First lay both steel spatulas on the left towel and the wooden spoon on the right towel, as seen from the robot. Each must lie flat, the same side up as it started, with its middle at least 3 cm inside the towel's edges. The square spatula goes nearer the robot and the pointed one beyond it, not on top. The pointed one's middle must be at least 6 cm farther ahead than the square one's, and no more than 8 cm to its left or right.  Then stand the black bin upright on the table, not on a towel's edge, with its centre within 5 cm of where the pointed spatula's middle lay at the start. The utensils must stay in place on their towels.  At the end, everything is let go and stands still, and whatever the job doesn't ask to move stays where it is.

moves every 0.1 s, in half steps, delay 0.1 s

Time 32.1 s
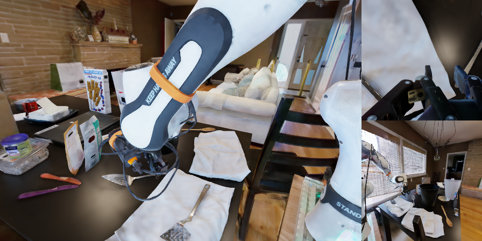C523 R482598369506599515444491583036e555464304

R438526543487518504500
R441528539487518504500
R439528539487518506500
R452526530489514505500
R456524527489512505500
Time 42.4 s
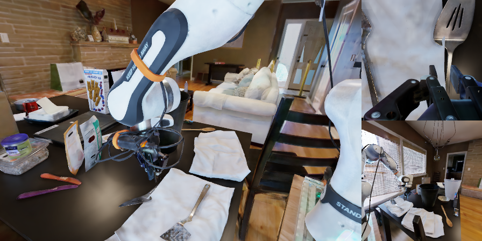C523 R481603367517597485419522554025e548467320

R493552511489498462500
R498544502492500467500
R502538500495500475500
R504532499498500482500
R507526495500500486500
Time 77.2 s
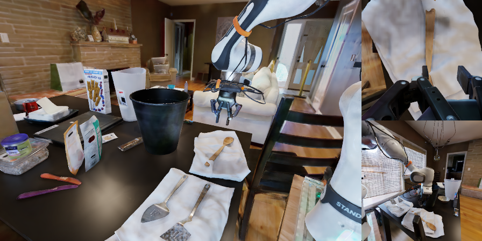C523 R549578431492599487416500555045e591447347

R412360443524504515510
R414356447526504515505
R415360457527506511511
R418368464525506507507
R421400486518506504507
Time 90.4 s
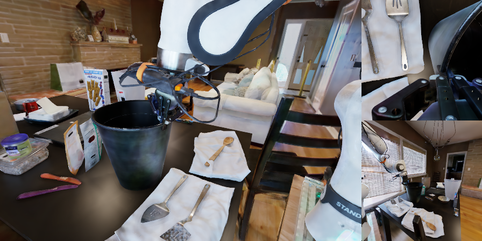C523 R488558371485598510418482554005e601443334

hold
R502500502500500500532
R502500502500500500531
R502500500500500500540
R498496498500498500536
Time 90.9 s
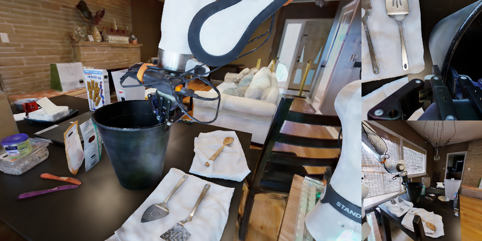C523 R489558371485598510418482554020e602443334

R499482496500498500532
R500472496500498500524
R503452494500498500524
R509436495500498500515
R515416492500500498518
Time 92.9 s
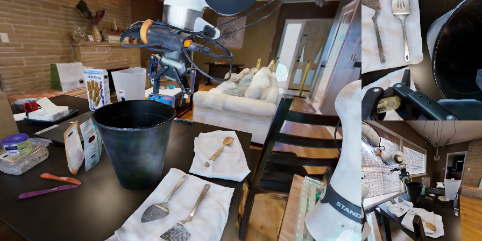C523 R492537369484598510418481554088e615444332

hold
R499502496
R499502496
R499502496
R499502496
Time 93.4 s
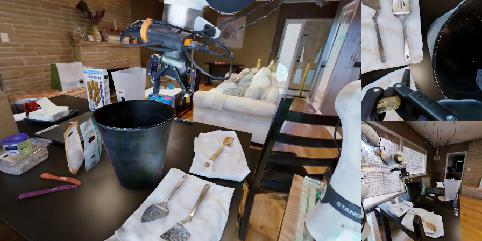C523 R492537369485598510418481554088e615444332

R499502496
R499502496
hold
hold
hold
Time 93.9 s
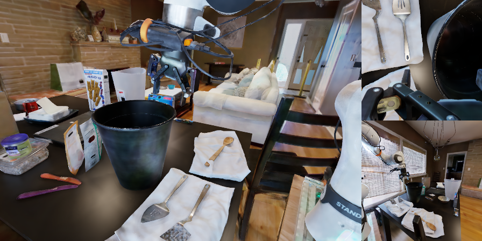C523 R492537369485598510418481554088e615444332

hold
hold
hold
hold
hold
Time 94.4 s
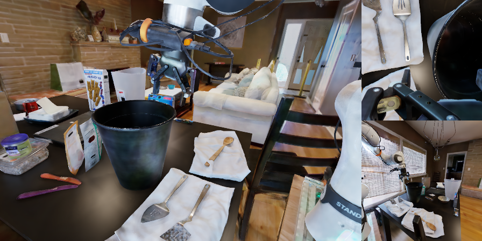C523 R492537369484598510418481554088e615444332

done
